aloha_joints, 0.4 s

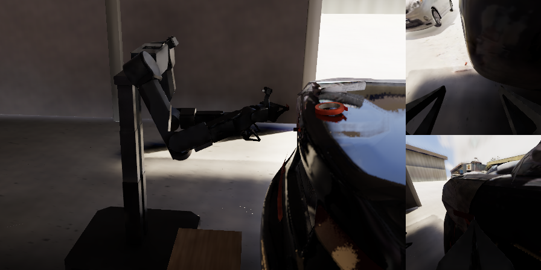R joints -35 27 23 -86 -41 14 20, 713 -153 1024, 83 56 1, 56 -83 1, 0. L joints 6 -8 1 86 0 -1 -34, 611 269 748, 85 8 -52, 2 -99 -13, 99. Torso joints 80. Base. Camera 601 -2054 1590, -11 93 -34, 99 12 0
[0.102, -0.132, 0.017, 1.507, 0.003, -0.011, -0.586, 0.99, -0.610, 0.464, 0.400, -1.506, -0.711, 0.243, 0.341, 0.00, 0.080, 0.000, 0.000, 0.000]

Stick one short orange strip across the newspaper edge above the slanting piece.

[0.102, -0.132, 0.017, 1.507, 0.003, -0.011, -0.586, 0.99, -0.660, 0.437, 0.429, -1.424, -0.712, 0.283, 0.322, 0.00, 0.080, 0.000, 0.000, 0.000]
